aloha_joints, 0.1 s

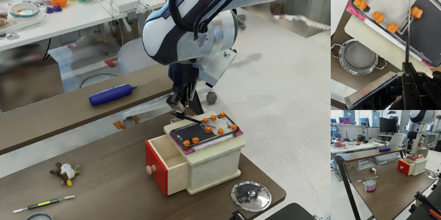R joints -28 40 15 -100 -14 139 -39, 644 -160 151, 1 2 -100, -55 84 1, 3. Camera 23 259 732, 68 -41 -60, -51 -86 0
[-0.494, 0.697, 0.266, -1.748, -0.237, 2.430, -0.674, 0.03]

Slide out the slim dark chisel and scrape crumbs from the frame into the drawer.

[-0.462, 0.730, 0.221, -1.693, -0.213, 2.417, -0.487, 0.00]
